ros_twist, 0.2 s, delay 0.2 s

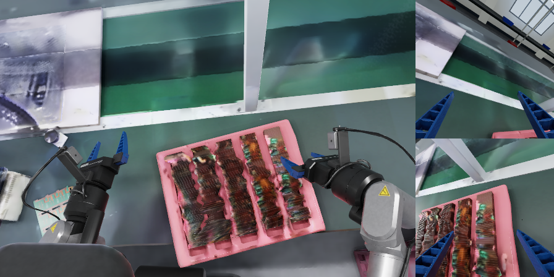R 372 -360 110, 53 51 -68, 23 -85 -47, 101. L 408 149 155, 95 -5 -29, 11 -86 50, 101. Camera 155 -200 987, 30 10 -95, 2 -100 -9

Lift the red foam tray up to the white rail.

right_twist: {linear: {x: 0.000, y: -0.003, z: -0.010}, angular: {x: 0.00, y: 0.00, z: 0.00}}
right_gripper: {position: 0.101}
left_twist: {linear: {x: -0.013, y: -0.057, z: -0.019}, angular: {x: -0.16, y: 0.20, z: -0.02}}
left_gripper: {position: 0.101}
